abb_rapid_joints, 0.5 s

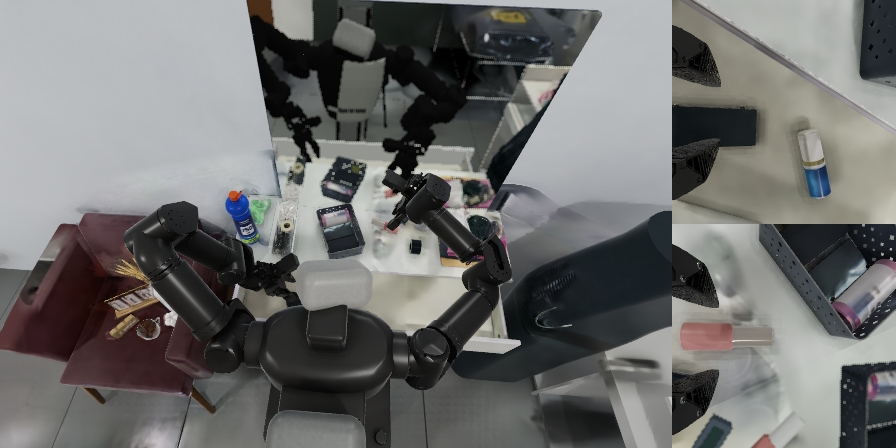R joints 101 -136 -116 -98 -9 70 79, 539 -190 59, 12 32 -94, 94 -35 0, 64. L joints 30 144 -2 -147 91 -1 11, 287 143 -49, 23 -43 -87, -91 -42 -3, 52. Camera -194 -28 1129, 55 3 -84, 7 -100 1
T_ROB_R: MoveAbsJ [100.7,-136.1,-115.6,-97.7,-8.7,70.4,79.0], vmax, fine, tool0;
T_ROB_R: g_MoveTo 63.8;
T_ROB_L: MoveAbsJ [30.0,144.2,-1.9,-146.9,91.2,-1.2,10.5], vmax, fine, tool0;
T_ROB_L: g_MoveTo 52.3;

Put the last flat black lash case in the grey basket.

T_ROB_R: g_MoveTo 63.4;
T_ROB_L: MoveAbsJ [44.0,147.9,-1.4,-142.9,86.2,-9.0,16.3], vmax, fine, tool0;
T_ROB_L: g_MoveTo 51.5;
